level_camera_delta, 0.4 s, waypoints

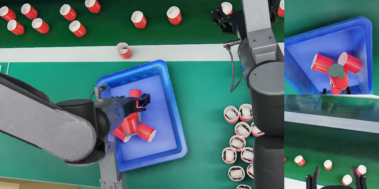R 36 566 311, -8 57 82, 100 2 9, 70. L -201 663 171, 2 91 41, -100 1 3, 44. Camera 707, -25 93 25, 97 26 0

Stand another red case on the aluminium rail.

L499521507499499501473
